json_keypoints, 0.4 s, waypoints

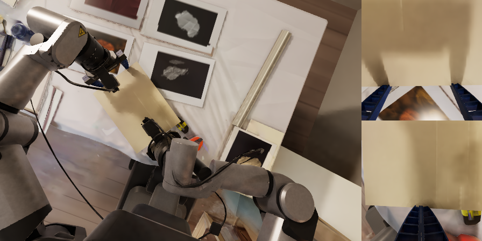R 257 110 55, 4 33 -94, 83 -53 -15, 0. L 421 355 53, -14 -19 -97, -84 54 1, 102. Camera 360 63 762, -1 -1 -100, 35 -94 0
{"right": {"points": [252.3, 69.7, 168.6, 248.8, 114.9, 57.0, 265.4, 104.2, 53.9]}, "left": {"points": [437.5, 378.3, 169.2, 369.7, 388.3, 53.3, 472.4, 322.2, 51.8]}}

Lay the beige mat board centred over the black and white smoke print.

{"right": {"points": [325.4, 40.1, 175.6, 325.1, 80.0, 62.0, 343.6, 72.4, 61.0]}, "left": {"points": [455.4, 370.9, 173.2, 387.2, 366.0, 57.2, 501.2, 322.0, 56.4]}}
